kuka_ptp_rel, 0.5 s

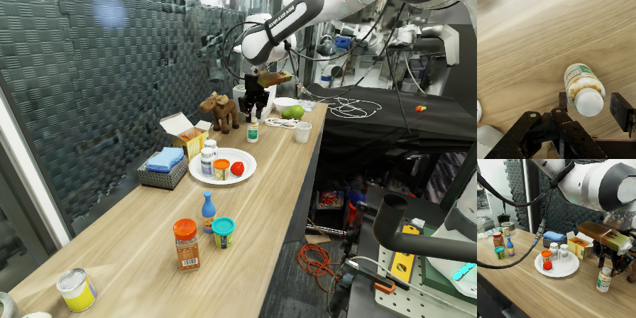R joints -25 34 7 -91 -5 126 0, 657 -230 95, 0 0 -100, 29 96 1, 45. Camera 246 588 470, 43 -74 -52, -86 -50 0

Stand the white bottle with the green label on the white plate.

PTP_REL {A1 -0.14, A2 -0.63, A3 0.13, A4 0.17, A5 0.31, A6 -0.81, A7 -0.48}
GRIP(0.1)
